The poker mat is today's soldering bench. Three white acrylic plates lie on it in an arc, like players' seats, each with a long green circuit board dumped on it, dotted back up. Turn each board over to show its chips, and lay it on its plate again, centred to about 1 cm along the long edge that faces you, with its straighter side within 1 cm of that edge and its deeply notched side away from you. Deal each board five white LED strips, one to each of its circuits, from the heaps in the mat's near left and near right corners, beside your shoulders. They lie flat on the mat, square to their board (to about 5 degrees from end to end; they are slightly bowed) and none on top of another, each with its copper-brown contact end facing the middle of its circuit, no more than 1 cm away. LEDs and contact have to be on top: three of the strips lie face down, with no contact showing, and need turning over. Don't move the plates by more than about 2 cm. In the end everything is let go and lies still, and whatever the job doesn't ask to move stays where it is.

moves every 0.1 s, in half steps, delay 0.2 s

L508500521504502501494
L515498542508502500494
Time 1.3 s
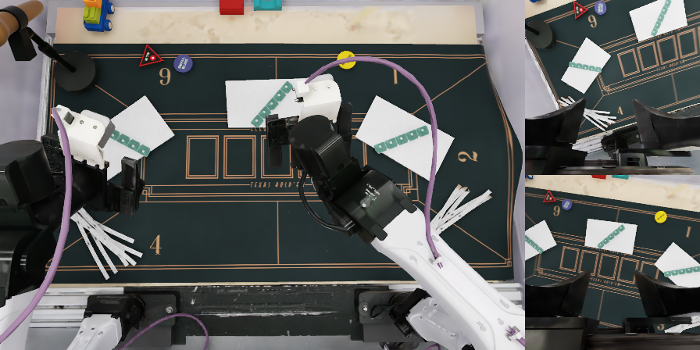C583 R520658289480566573598508519093 L438650267520579558595497470094

L531504565508506500488
L542502583513508500488
L550498594515510498488
L554490599519510499488
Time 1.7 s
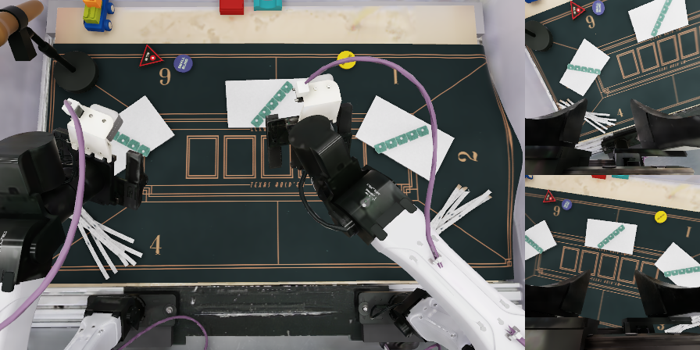C583 R520658289480566573598508519093 L440654271521580556595497468083

L558484600521510498488
L563484600521510498488
L549480581520508497488
L550484577520508497488
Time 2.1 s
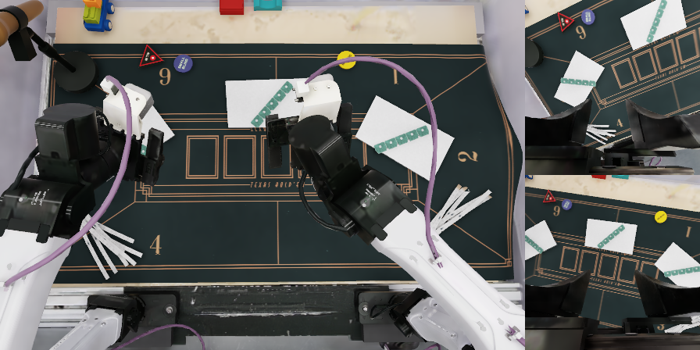C583 R520658289480566573598508519093 L447658280524581554593497463068

L557488575520508495488
L570494581520510495488
L558490571518508497491
L559492569518506497495
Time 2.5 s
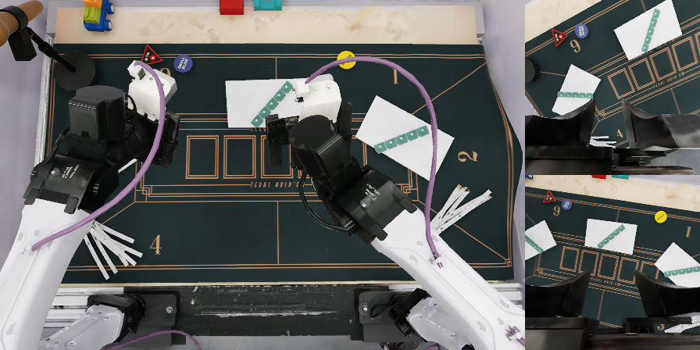C583 R520658289480566573598508519093 L456663289527580554590498457050

L561490568518506495500
L575496572518508495500
L563494562516508494500
L564500558516508494500
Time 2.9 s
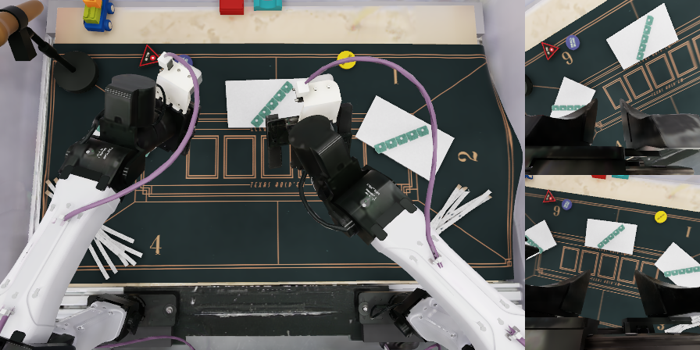C583 R520658289480566573598508519093 L464667296530579553588499453044

L566500559516508494500
L580504563519508493500
L571498556516508494500
L569502549516508494500
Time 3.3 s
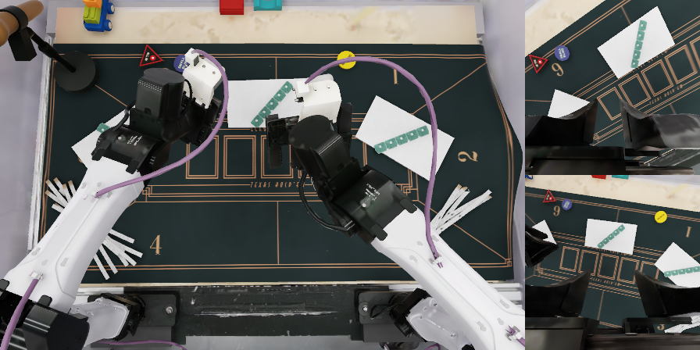C583 R520658289480566573598508519093 L473673301533579552586499448044

L571500550517506492500
L582506553517508492500
L572502546515508492500
L567504541514506494500
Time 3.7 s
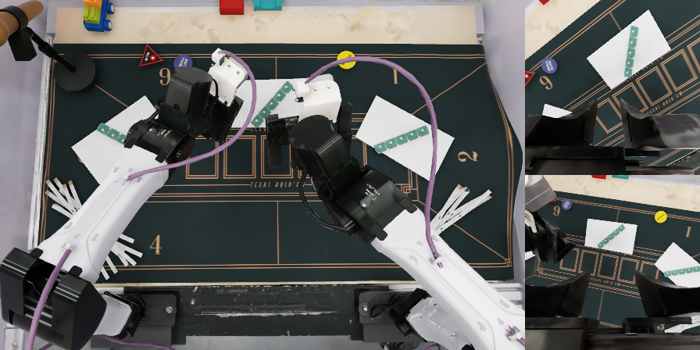C583 R520658289480566573598508519093 L482680304535578551583499444044

L558500536514504494500
L560496538515504492500
L559496534514506494500
L551492532512506493500
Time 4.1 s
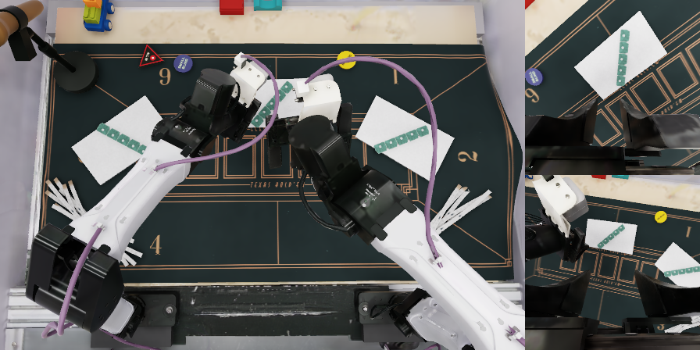C583 R520658289480566573598508519093 L490686306538578550581499441044

L540486533512504493500
L535482531512502493500
L531482528512502493500
L533484524510502495500
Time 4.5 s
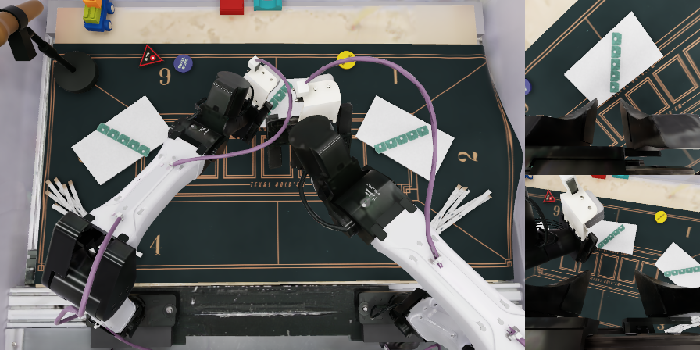C583 R520658289480566573598508519093 L496690306539578549579499439044

L533486522510502495500
L531488522507504496500
L529486521507502496500
L525482522510502495500
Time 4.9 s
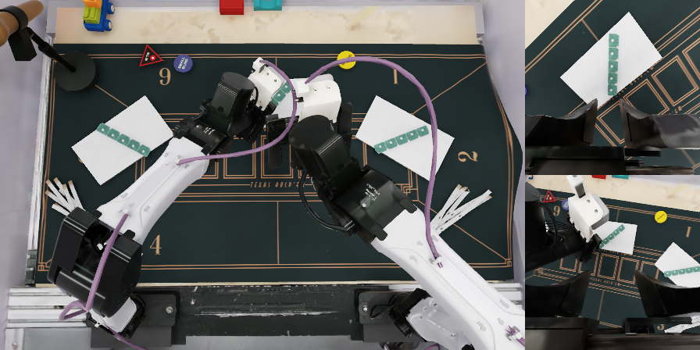C583 R520658289480566573598508519093 L498691306540578549578499438044

L521478521510502495500
L519476520510500495500
L517478520510500495500
L517478520510500495500
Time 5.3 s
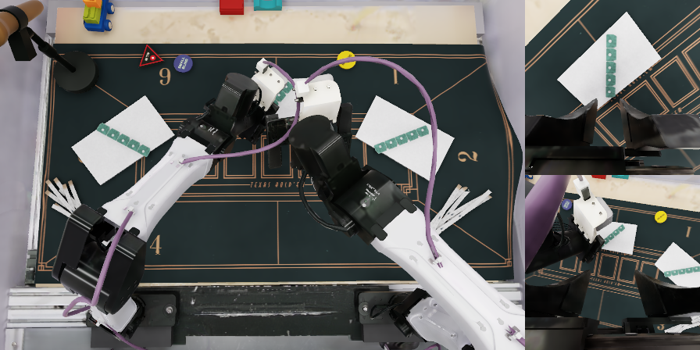C583 R520658289480566573598508519093 L499692307540578548578499437044

L517478520510500495500
L516480517507500496500
L512482516505500497500
L507488512
L501498504
